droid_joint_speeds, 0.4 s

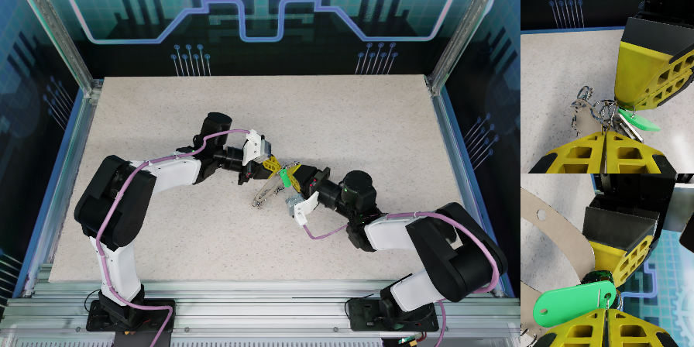R joints 27 85 19 58 -24 -92, 308 -74 159, 62 77 -13, 11 9 99, 3. L joints -29 109 63 11 58 32, 326 -38 147, -3 -94 -33, -100 4 -3, 2. Camera -159 -2 953, 50 1 -86, 0 -100 -1

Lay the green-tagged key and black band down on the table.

[0.01, 0.10, 0.00, 0.17, -0.03, 0.04, 1.00, 0.03, -0.02, -0.14, 0.32, 0.03, -0.19, 1.00]
